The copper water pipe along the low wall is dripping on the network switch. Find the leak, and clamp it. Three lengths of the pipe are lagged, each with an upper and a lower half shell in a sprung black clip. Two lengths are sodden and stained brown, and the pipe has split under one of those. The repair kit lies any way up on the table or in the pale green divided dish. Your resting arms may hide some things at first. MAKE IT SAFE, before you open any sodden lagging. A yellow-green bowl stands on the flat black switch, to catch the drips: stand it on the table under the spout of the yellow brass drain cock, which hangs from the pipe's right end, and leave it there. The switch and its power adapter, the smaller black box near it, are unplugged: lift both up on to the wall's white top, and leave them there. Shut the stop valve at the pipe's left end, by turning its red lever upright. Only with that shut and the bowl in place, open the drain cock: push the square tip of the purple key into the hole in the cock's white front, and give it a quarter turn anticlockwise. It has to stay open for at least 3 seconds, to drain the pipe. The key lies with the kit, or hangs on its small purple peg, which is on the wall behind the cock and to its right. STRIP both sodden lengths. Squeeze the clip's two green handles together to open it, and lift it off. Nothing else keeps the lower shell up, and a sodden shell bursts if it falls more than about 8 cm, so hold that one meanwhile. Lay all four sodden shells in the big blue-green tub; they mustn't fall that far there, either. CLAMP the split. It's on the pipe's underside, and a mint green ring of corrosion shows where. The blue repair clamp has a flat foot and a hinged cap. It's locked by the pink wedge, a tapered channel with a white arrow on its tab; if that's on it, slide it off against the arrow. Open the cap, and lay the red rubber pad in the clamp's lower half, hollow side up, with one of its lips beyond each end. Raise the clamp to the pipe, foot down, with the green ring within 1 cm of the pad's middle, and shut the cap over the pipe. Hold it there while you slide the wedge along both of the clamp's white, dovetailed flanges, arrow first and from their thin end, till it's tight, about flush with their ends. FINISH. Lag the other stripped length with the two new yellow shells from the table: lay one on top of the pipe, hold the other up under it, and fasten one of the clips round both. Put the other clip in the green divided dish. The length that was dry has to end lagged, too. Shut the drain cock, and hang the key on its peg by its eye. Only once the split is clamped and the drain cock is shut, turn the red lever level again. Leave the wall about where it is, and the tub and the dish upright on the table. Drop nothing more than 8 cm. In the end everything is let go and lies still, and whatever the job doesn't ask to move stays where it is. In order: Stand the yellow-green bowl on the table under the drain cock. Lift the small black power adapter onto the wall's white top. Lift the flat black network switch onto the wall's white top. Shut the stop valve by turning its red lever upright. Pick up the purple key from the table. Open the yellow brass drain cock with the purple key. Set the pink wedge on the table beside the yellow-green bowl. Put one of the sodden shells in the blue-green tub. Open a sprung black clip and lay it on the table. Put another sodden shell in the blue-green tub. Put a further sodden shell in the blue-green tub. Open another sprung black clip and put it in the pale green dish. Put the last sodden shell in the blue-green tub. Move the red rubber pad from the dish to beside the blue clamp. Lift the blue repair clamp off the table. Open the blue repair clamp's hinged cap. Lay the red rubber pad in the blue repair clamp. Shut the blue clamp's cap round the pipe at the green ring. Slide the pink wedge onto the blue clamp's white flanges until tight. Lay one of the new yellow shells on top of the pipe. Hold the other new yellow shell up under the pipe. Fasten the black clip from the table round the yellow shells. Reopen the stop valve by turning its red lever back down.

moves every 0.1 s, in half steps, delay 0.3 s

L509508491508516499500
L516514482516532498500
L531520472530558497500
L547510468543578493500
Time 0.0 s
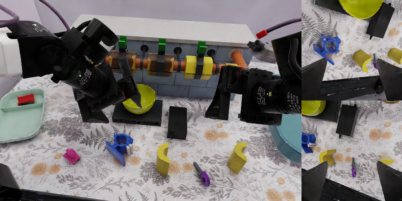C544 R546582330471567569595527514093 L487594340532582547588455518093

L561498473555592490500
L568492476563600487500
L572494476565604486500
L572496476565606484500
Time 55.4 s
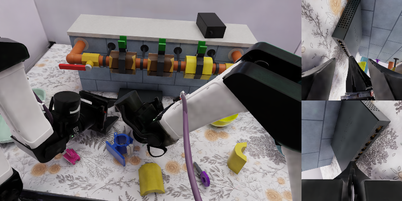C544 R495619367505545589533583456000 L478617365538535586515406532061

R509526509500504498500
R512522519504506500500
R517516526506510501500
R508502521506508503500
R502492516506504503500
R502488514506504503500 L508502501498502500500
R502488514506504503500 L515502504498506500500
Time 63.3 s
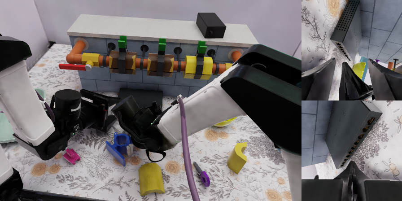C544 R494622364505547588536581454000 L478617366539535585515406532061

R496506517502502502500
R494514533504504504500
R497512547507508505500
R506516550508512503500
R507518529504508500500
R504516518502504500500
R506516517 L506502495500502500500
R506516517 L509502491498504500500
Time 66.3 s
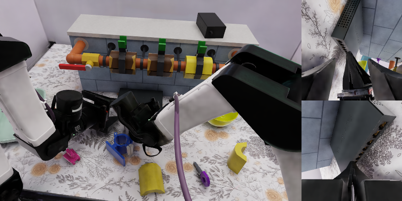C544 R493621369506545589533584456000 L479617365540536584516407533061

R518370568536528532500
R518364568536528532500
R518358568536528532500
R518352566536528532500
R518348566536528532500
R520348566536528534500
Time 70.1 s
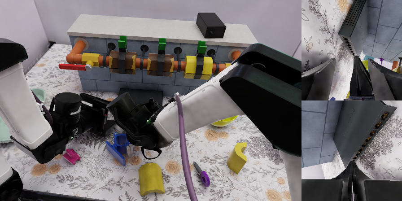C544 R492618366505544590533584457000 L478619363539539584518408535061

R510524497495500494500 L504482514506498495500
R510524497495500494500 L504482514506498497500
R510522497495500494500 L504484514506498497500
R508516497 L503488510
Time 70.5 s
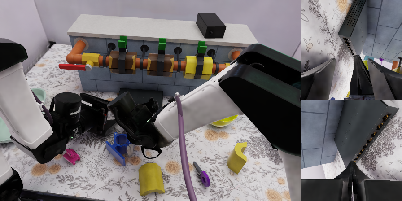C544 R492618366505543590532585457000 L478619363538539584518408535061

R506508497 L500494504
R506506497
R506506497
R506506497
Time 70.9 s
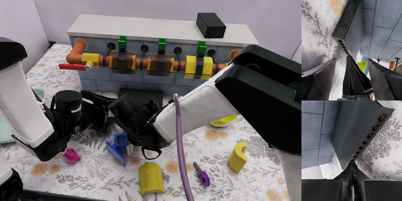C544 R492620366505544589533584456000 L479617365538536585516407533061

R506506497
R506506497
R504504498
R502504498
hold
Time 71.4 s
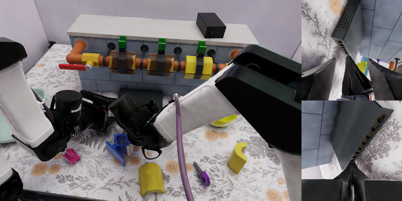C544 R492620366506545589533583456000 L478617365538536585516407532061

hold
hold
R503510510
R505522522500502502500
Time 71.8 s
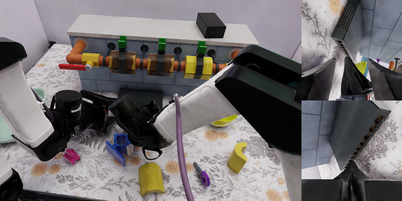C544 R493621366506545589534583456000 L478617365538536585516407532061

R510520531502504504500
R509510539507506507500
R497492530509504509500
R490482519509500509500
R492482519507502509500 L504502500500504498500
R492482519507502509500 L508502501500506496500
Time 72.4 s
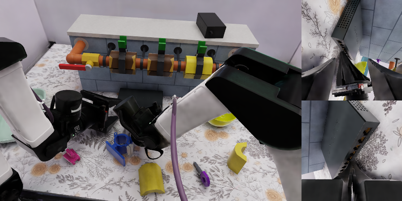C544 R496626368508547588535581454000 L478617365538536585516407532061

R492482519507502511500 L508502501
R492482519507502509500 L506506499
R492484519507504509500 L504510500
R496484517507504509500 L504512500
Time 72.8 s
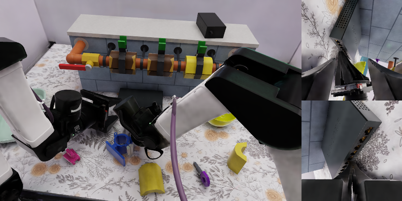C544 R495626368508546588536581454000 L479616365539535585516406531061

R496486517507504509500 L502512500
R496486517507504507500 L500508502
R496486517507504507500 L498502502
R496486517507504507500 L496500502
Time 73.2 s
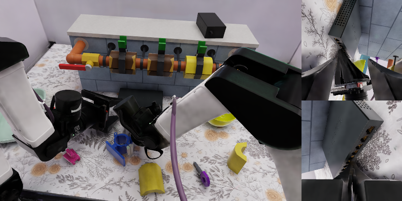C544 R495626369507546588535582455000 L480616365541535584516406531061

R496486517507504507500
R496484517507504507500
R496486517507504507500
R496486517507504507500
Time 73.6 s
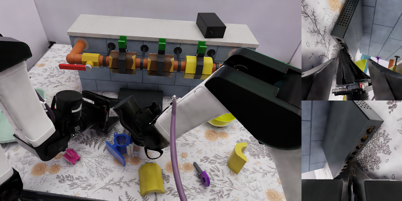C544 R495626369507546588535582455000 L480617365541536584516407532061

R496486517507504507500
R507480523509508509500
R518474530513512511500
R521452544520518518500
R523428558529524525500
R519410562531524529500
R516392567536526534500
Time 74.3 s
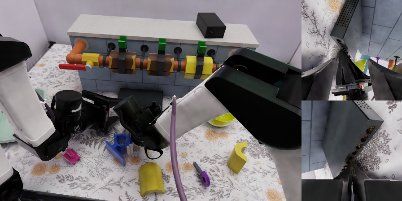C544 R495626369507546589535582455000 L480617365541536584515407532061

R514380567538526534500
R514368569538528536500
R514362569538528536500
R514356569538528536500
R516350569538528536500
R516344569538528536500
R516338567538528536500
R516332567538528536500
R516330567538526536500
R514330567538526536500
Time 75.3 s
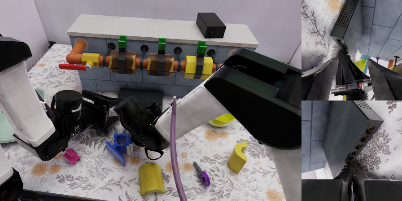C544 R495626369507546589535582455000 L480617365541536584515407532061

R514330567540528536500 L508506515498500502500
R514330567540528536500 L514512533494500503500
R514330567540528536500 L522512550494500503500
R514330569540528536500 L523520556493500505500
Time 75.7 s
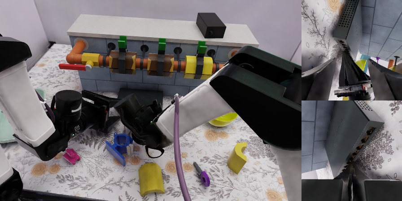C544 R495624369507546589535582455000 L480617365541535584515407532061

R514330567540528536500 L522526550491500505500
R514332567540528536500 L522530548489500505500
R514328569540528536500 L522522554493500505500
R512324569543528537500 L525504564
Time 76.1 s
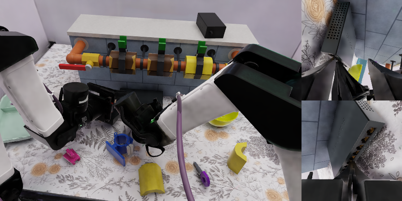C544 R495622369506546589535582455000 L482615372541533585514406530061

R500500500500500500500 L500500500500500500500
R500500500500500500500 L500500500
R497500494 L497500490
R493492493 L497500492
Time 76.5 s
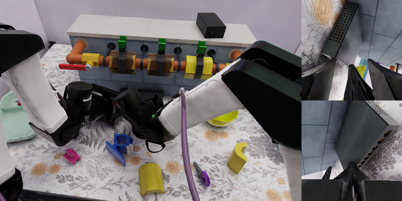C544 R496618371507544590532584456000 L484618373542538582516407534060

R491492491 L495500493
R491492491 L497500494
R491492491 L497500492
R491492491 L499502492
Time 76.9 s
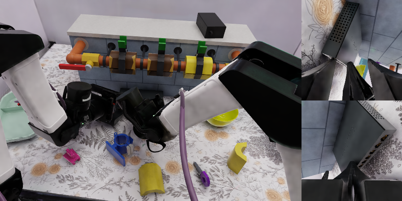C544 R497619371508544589532584456000 L483618373542538582515407534060

R493492493 L497502492
R495492494 L497500494
R495492494
R497492494 L502496500
R498492496 L504494500
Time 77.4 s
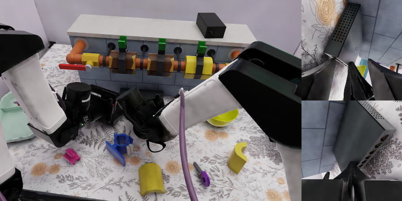C544 R497619371508544589532584456000 L483619373541538583516408535060

R500492498 L504496500
R502492500 L504498500
R502492502
R502492502
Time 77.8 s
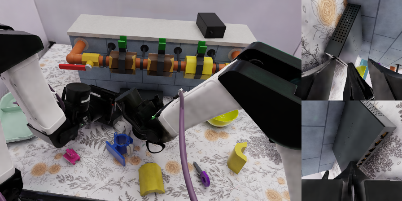C544 R496620371508544589533584456000 L482619373541538583516407534060

R500494502
hold
hold
hold
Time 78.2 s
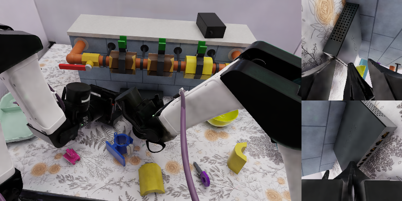C544 R496619370507544589533584456000 L483618373541537583515407534060

R504504483500500498500 L487496473
R506508463498500496500 L474492447500500504500
R488514463498498496500 L467490437502498504500
R469518471498496498500 L472486449508494501500
R477514489 L484492480506494501500
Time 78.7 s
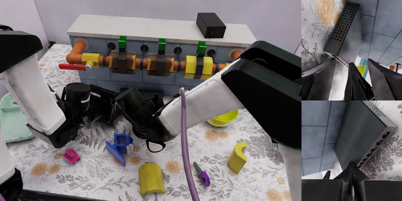C544 R496618370507544589532584456000 L483618373541538583516407534060

R492510501 L492498499504496500500
R501512508 L497494508
R503512508 L497494508
R503512508 L497498506
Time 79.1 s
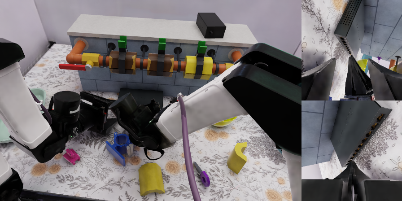C544 R493619364504545589535583456000 L478617363540537584516407533060

R501512508 L497500506
R501512508 L497500506
R501512508 L497500506
R501512506 L497502506
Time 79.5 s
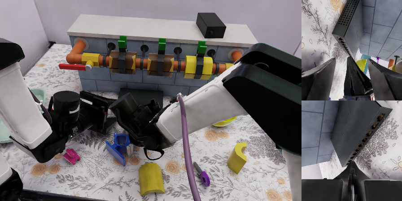C544 R493619364504545589535583456000 L479616363540536584516407532060

R500510504 L498502504
R500506504 L498502504
L498502504
R498498502 L498500504
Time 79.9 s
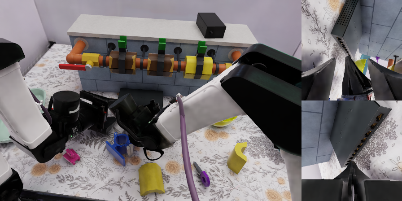C544 R493620365505546589535583456000 L479616364540535584515406532060

L498500504
hold
hold
hold
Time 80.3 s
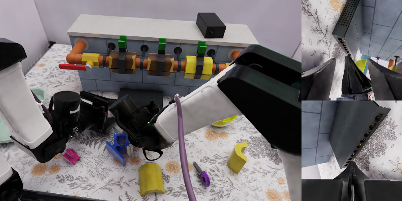C544 R493620365505545589535583456000 L479617364540536584516407532060

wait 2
R496502517503500506500
R494504533505500507500
R495502541507502509500
R501496544507504509500
R503496524504500504500
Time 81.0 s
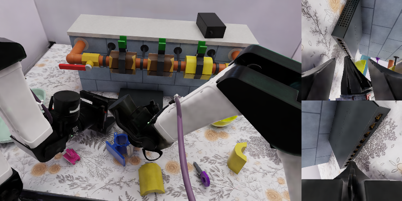C544 R493621365506545589534583456000 L478616364540536585515407532060

R505500509502500500500
R505498509 L502500504
R505498511 L505500507
R505498511 L505500507
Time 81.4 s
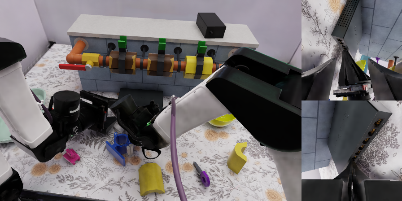C544 R493623368506544589533584456000 L478616364540536585515407532060

R505498511 L502502504
R505498511 L500504498
R505498511 L500506498
R505496509 L500506498
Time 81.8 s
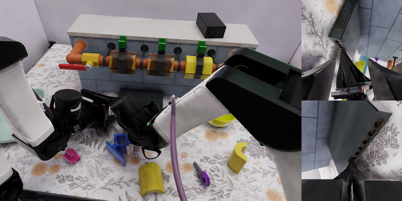C544 R493623368506544589533584456000 L479616365540535585515406531060

R505496509 L500506496
R505496509 L500506498
R505496509 L500506498
R505496509 L500506498
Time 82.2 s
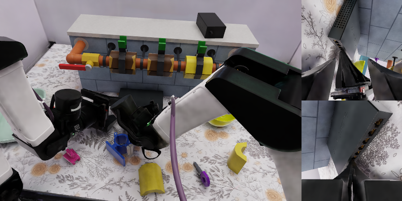C544 R493623368506544589534584456000 L479616365540535585515406531060

R505496509 L500506498
R505496509 L500504498
R505496507 L500504498
R505496507
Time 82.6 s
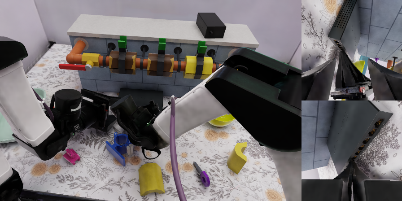C544 R493623368506544590534583457000 L479616365540535585515406531060

R505496509
R505496509
R505496509
R508482515505506506500
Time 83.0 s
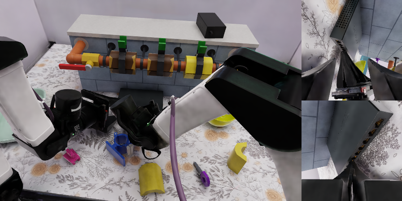C544 R493623368506544590534583457000 L479616365540536585515407532060

R510470521507510507500
R514446535516516514500
R518424550522522520500
R514406555527522525500
R511388559532524531500
R509374559534524532500
R509362561536526534500
R509356561536526534500
R509350561534526534500
R511344559534526534500
R511340559534526534500
R511334559536526536500
R511330559536526536500
R511326559536526536500
R511328559536526536500
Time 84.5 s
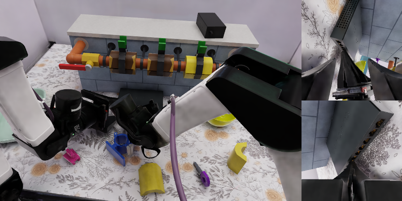C544 R493623368507545589535583456000 L479616365540536585516407532061

R511330559539524538500 L508502517
R511334559539524538500 L514504535
R511338557536524536500 L522506550
R511344557536524536500 L523508556496500500500
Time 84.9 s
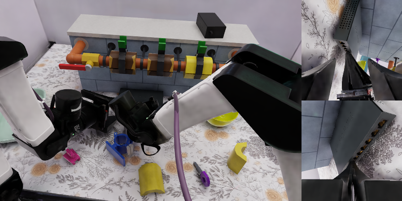C544 R493621368507545589536582456000 L479616365540536585516407532061

R511362545530520531500 L520510554
R496416502514506517500 L518512554
R484452480505498507500 L517512556
R479460476503496506500 L516500569
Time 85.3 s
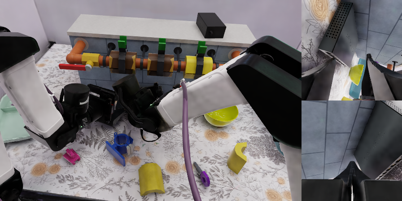C544 R496606378512534593521591464000 L483616372540535585515406531061

R479458476503496506500 L518496568504494502500
R479456476503494506500 L518492568506492501500
R474478463496490500500 L516496565506490497460
R470500449489486495500 L513500561503488494460
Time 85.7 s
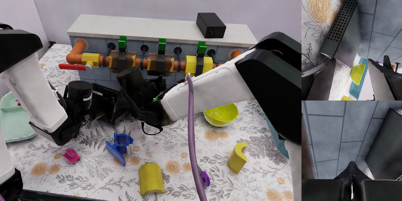C544 R498602380515531594518593467000 L484618373543538582516407534061

R466530433481480488500 L513498559505486489460
R500500500500500500500 L500500500500500500477
R500500500500500500500 L500500500500500500481
R500496502 L498484504502500502487
